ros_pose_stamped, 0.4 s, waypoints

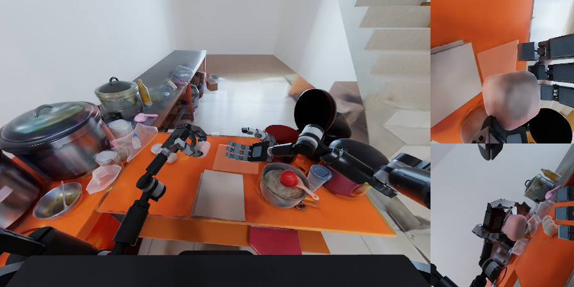R 611 -117 305, 4 87 50, 3 -50 87, 114, tips -112 -41 144, -160 -171 131, -135 -194 130, -110 -214 122. L 583 74 264, -4 -61 -79, 100 3 -7, 40, tips -106 55 139, -122 128 126, -95 145 133, -54 140 122. Base. Camera 37 1 773, 75 0 -66, 0 -100 0
right_pose: {position: {x: 0.6109, y: -0.1173, z: 0.3051}, orientation: {x: -0.024, y: -0.500, z: -0.865, w: 0.002}}
right_gripper: {position: 0.1140}
right_thumb: {thumb_x: -0.1122, thumb_y: -0.0412, thumb_z: 0.1438}
right_index: {index_x: -0.1597, index_y: -0.1714, index_z: 0.1308}
right_middle: {middle_x: -0.1345, middle_y: -0.1936, middle_z: 0.1305}
right_ring: {ring_x: -0.1095, ring_y: -0.2142, ring_z: 0.1217}
left_pose: {position: {x: 0.5833, y: 0.0744, z: 0.2635}, orientation: {x: 0.649, y: 0.688, z: -0.250, w: 0.208}}
left_gripper: {position: 0.0402}
left_thumb: {thumb_x: -0.1056, thumb_y: 0.0549, thumb_z: 0.1386}
left_index: {index_x: -0.1224, index_y: 0.1279, index_z: 0.1259}
left_middle: {middle_x: -0.0950, middle_y: 0.1455, middle_z: 0.1334}
left_ring: {ring_x: -0.0542, ring_y: 0.1402, ring_z: 0.1216}
base: {forward: 0.0000, left: 0.0000, turn_left: 0.000}

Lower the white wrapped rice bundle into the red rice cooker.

right_pose: {position: {x: 0.6110, y: -0.1177, z: 0.3041}, orientation: {x: -0.027, y: -0.500, z: -0.866, w: 0.002}}
right_gripper: {position: 0.1138}
right_thumb: {thumb_x: -0.1122, thumb_y: -0.0416, thumb_z: 0.1437}
right_index: {index_x: -0.1594, index_y: -0.1710, index_z: 0.1310}
right_middle: {middle_x: -0.1342, middle_y: -0.1932, middle_z: 0.1307}
right_ring: {ring_x: -0.1092, ring_y: -0.2138, ring_z: 0.1219}
left_pose: {position: {x: 0.6107, y: -0.0033, z: 0.3209}, orientation: {x: 0.621, y: 0.632, z: -0.346, w: 0.309}}
left_gripper: {position: 0.0378}
left_thumb: {thumb_x: -0.1058, thumb_y: 0.0549, thumb_z: 0.1386}
left_index: {index_x: -0.1221, index_y: 0.1277, index_z: 0.1265}
left_middle: {middle_x: -0.0948, middle_y: 0.1453, middle_z: 0.1337}
left_ring: {ring_x: -0.0541, ring_y: 0.1400, ring_z: 0.1215}
base: {forward: 0.0000, left: 0.0001, turn_left: 0.000}
